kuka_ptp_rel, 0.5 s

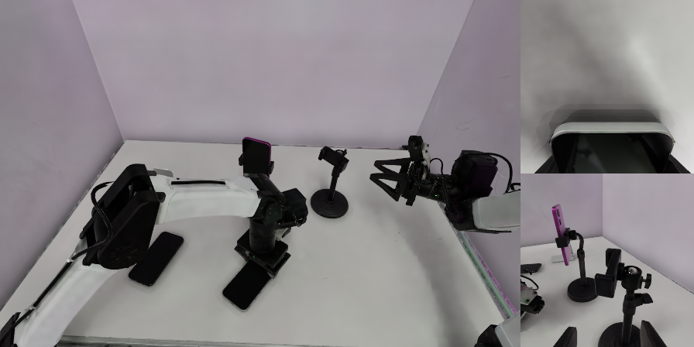R joints -4 95 40 48 -66 -7, 382 -270 204, 46 89 -6, 89 -46 0, 47. L joints -59 138 115 -67 1 -25, 240 1 14, 0 1 -100, -57 -82 0, 71. Camera -152 -2 645, 76 2 -65, 3 -100 1

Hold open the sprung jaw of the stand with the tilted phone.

R: GRIP(47.9)
L: PTP_REL {A1 -0.07, A2 0.04, A3 0.29, A4 0.00, A5 -0.21, A6 -0.13}
L: GRIP(95.0)
